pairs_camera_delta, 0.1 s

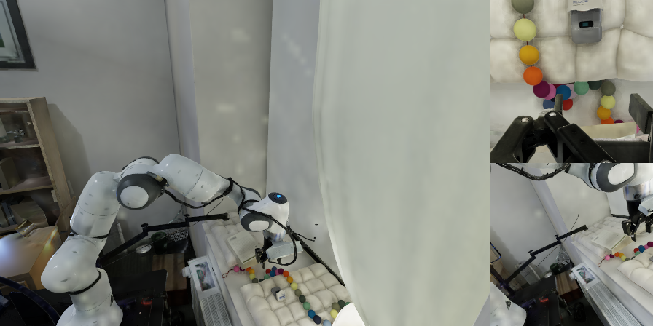R 111 429 966, -2 89 45, -95 12 -28, 67. Camera 896, 0 -94 -34

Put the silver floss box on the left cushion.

position x=+11 y=+19 z=-19 rotation rx=-0.4 ry=-1.5 rz=+0.6 grip=+1
